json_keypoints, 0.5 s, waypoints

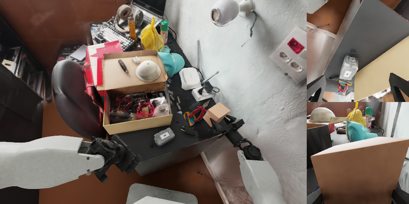R 525 -188 97, 78 62 -3, 62 -78 0, 62. L 261 189 183, 26 -17 -95, 52 85 -1, 86. Base. Head 10 59. Camera 150 70 790, 50 9 -86, 17 -98 0
{"right": {"points": [431.7, -262.9, 101.1, 499.7, -155.8, 97.2, 551.1, -220.1, 96.9]}, "left": {"points": [230.5, 209.0, 297.2, 289.0, 234.5, 182.5, 233.5, 143.8, 183.3]}, "base": [0.0, 0.0, 0.000], "head": [0.177, 1.032]}

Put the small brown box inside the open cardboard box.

{"right": {"points": [430.8, -260.0, 120.3, 501.2, -155.9, 116.4, 547.7, -214.1, 116.2]}, "left": {"points": [236.3, 209.6, 301.6, 297.0, 235.8, 188.1, 241.0, 144.4, 187.6]}}
